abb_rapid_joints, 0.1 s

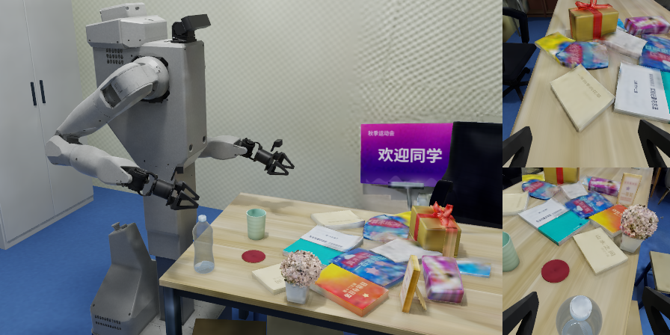R joints 55 1 -27 140 -2 -12 43, 266 -289 271, 85 35 -39, 41 -91 9, 89. L joints -31 5 3 -126 5 26 1, 442 252 221, 93 -1 -36, -1 -100 0, 89. Camera 972 -1649 948, -33 88 -34, 94 35 0
T_ROB_R: MoveAbsJ [55.0,1.2,-27.2,140.1,-1.9,-12.0,42.7], vmax, fine, tool0;
T_ROB_R: g_MoveTo 89.3;
T_ROB_L: MoveAbsJ [-31.4,4.5,3.4,-126.3,5.3,26.0,0.8], vmax, fine, tool0;
T_ROB_L: g_MoveTo 89.1;

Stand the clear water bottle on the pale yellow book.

T_ROB_R: MoveAbsJ [56.7,3.0,-29.1,139.0,-4.6,-9.1,45.9], vmax, fine, tool0;
T_ROB_L: MoveAbsJ [-31.4,4.4,3.1,-126.2,5.2,25.8,0.7], vmax, fine, tool0;
